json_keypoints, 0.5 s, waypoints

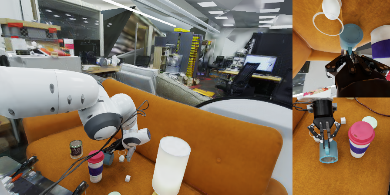R 593 84 98, -14 80 -58, -99 -16 2, 15. Camera -60 -426 791, 88 34 -34, 38 -92 8
{"arm": {"points": [610.3, -12.4, 167.6, 610.5, 86.8, 97.8, 575.8, 81.1, 98.4]}}

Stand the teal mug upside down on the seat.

{"arm": {"points": [626.5, 50.0, 213.9, 617.8, 125.0, 120.1, 598.3, 120.2, 120.2]}}
